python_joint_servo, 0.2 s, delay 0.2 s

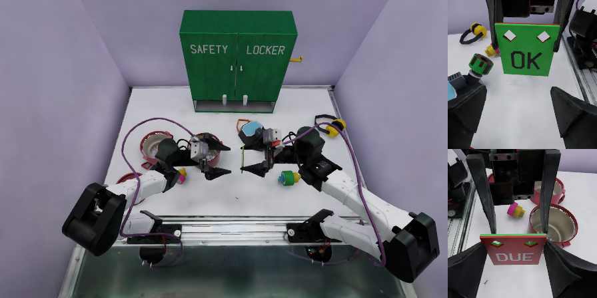R joints 31 60 39 13 -54 -13, 199 -29 248, 8 99 -9, 99 -7 11, 67. L joints -28 74 26 55 62 1, 211 27 210, 1 -100 6, -99 -1 -11, 80. Camera -107 37 850, 49 0 -87, -1 -100 0
right.servo_j([0.544, 1.041, 0.673, 0.231, -0.939, -0.234])
right.gripper.move(0.067)
left.servo_j([-0.482, 1.297, 0.457, 0.964, 1.083, 0.016])
left.gripper.move(0.080)

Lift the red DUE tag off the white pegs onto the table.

right.servo_j([0.527, 1.071, 0.677, 0.231, -0.993, -0.261])
right.gripper.move(0.026)
left.servo_j([-0.491, 1.282, 0.430, 0.947, 1.099, 0.031])
left.gripper.move(0.082)
